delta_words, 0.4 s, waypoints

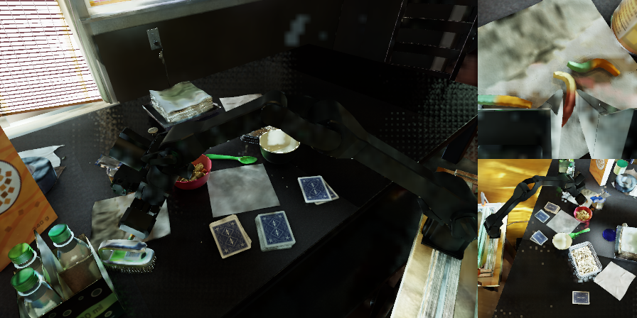R -249 485 440, -53 84 14, 18 -5 98, 10. Camera 503, -3 61 79, 100 6 0

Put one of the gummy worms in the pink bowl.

R up 25 tipleft 1 close 8
